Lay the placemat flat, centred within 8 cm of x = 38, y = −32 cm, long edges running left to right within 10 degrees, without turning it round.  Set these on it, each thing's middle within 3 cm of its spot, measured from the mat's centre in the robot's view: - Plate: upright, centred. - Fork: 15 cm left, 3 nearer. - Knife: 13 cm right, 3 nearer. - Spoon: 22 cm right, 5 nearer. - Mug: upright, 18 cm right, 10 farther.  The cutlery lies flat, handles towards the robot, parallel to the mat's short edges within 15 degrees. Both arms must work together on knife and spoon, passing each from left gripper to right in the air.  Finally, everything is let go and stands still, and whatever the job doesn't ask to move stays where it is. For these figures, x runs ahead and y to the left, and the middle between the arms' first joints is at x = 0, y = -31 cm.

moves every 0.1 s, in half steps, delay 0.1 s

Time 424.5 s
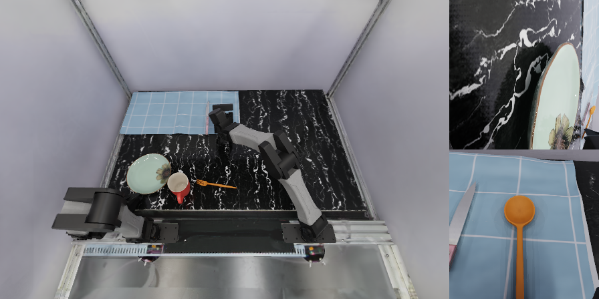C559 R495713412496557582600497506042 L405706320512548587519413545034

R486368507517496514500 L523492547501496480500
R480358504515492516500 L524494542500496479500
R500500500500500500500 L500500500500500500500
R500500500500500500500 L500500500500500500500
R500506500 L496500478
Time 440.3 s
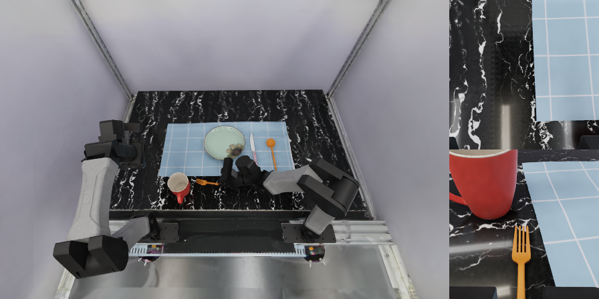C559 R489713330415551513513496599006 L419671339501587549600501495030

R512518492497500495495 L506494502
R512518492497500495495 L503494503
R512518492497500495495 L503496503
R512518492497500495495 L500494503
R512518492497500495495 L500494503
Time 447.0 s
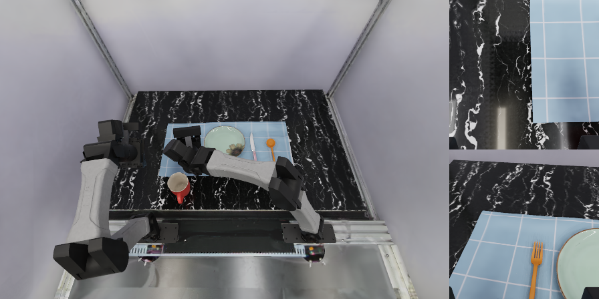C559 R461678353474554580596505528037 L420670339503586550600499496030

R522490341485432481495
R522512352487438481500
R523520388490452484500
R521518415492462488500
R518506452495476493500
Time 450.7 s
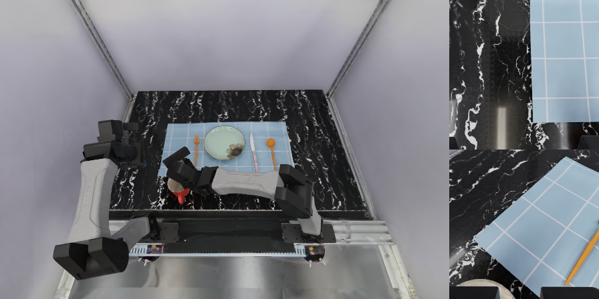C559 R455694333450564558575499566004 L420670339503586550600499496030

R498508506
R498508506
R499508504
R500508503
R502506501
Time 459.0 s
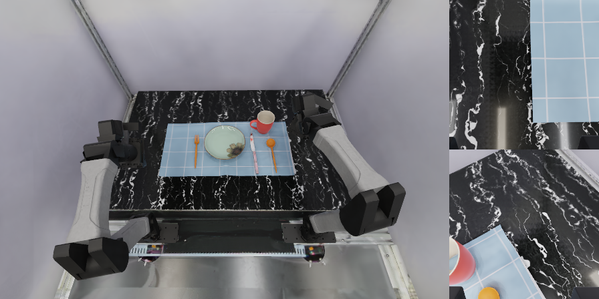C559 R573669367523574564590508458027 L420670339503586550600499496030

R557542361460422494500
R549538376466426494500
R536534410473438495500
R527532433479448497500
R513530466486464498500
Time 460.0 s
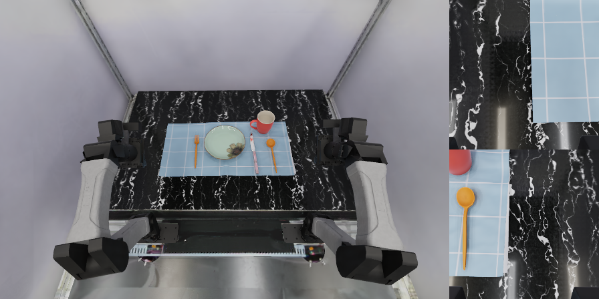C559 R585672338499584554600498504027 L420670339503586550600499496030

R507524498490502502500
R506518500493502502500
R503510500
hold
hold
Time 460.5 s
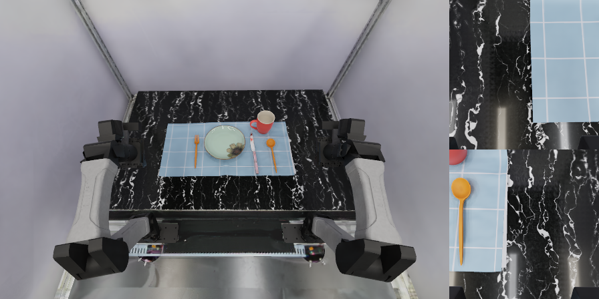C559 R585675337499586550600499503027 L420670339503586550600499496030

hold
hold
hold
hold
hold
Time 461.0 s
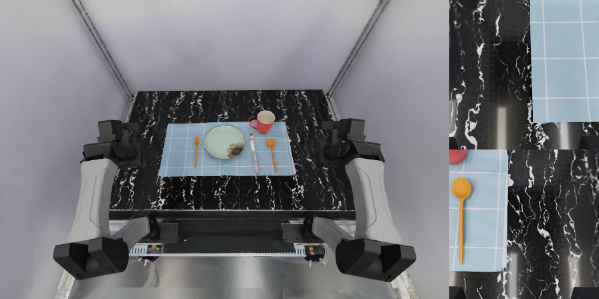C559 R585675337499587550600499503027 L420670339503586550600499496030

hold
hold
hold
hold
hold
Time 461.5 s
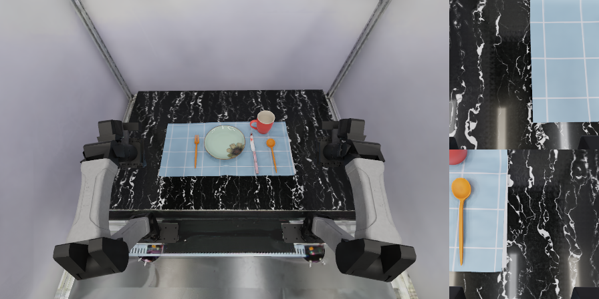C559 R585675338499586550600499503027 L420670339503586550600499496030

hold
hold
hold
hold
hold
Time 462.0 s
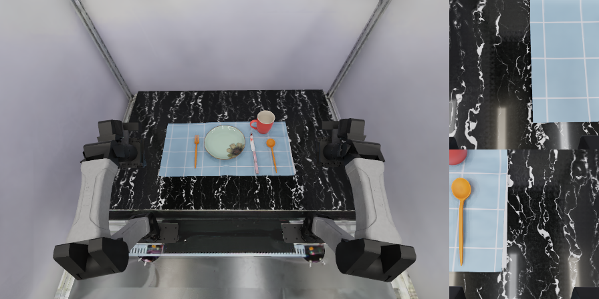C559 R585675338499586550600499503027 L420670339503586550600499496030

done
